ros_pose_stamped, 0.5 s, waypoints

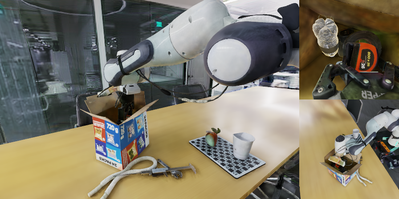R 742 268 164, 8 4 -100, 79 -62 4, 80. Camera 55 429 489, 88 -37 -29, -40 -92 -2
pose: {position: {x: 0.7421, y: 0.2676, z: 0.1637}, orientation: {x: -0.898, y: -0.437, z: -0.045, w: 0.001}}
gripper: {position: 0.0803}

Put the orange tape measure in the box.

pose: {position: {x: 0.7447, y: 0.2727, z: 0.1539}, orientation: {x: -0.894, y: -0.445, z: -0.049, w: 0.010}}
gripper: {position: 0.0876}
